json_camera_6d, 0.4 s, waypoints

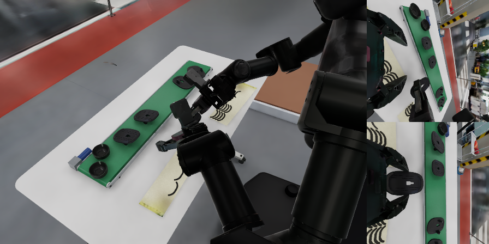R 11 -25 1056, -49 37 79, 50 -62 60, 80. L -48 53 905, -42 0 91, 82 -42 38, 96. Camera 799, 0 -70 -72
{"right": {"position": [0.011, -0.025, 1.056], "rotation": [-0.709, -0.695, -0.120, 0.505, -0.619, 0.601], "gripper": 0.080}, "left": {"position": [-0.048, 0.053, 0.905], "rotation": [-0.382, -0.907, -0.178, 0.822, -0.421, 0.382], "gripper": 0.096}}

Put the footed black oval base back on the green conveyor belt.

{"right": {"position": [-0.027, -0.077, 1.072], "rotation": [-0.720, -0.687, -0.099, 0.506, -0.617, 0.603], "gripper": 0.069}, "left": {"position": [-0.049, 0.050, 0.905], "rotation": [-0.551, -0.776, -0.307, 0.748, -0.622, 0.231], "gripper": 0.096}}
